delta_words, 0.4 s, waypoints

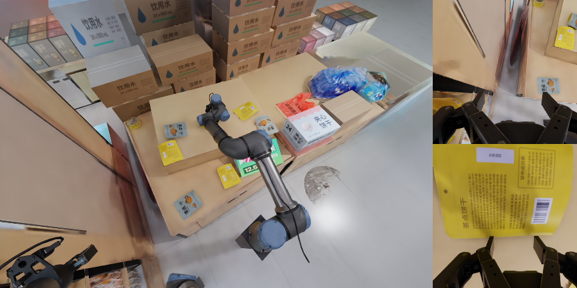R 18 1166 921, 7 99 12, 47 -14 87, 64. L -454 671 -28, -28 88 39, 80 -1 60, 88. Camera 1376, 0 86 51, 100 0 0

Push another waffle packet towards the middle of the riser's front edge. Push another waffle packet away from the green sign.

R right 42 up 53 near 5 ccw 4 close 1 L down 70 away 101 tipnear 2 cw 13 tipright 2 close 8
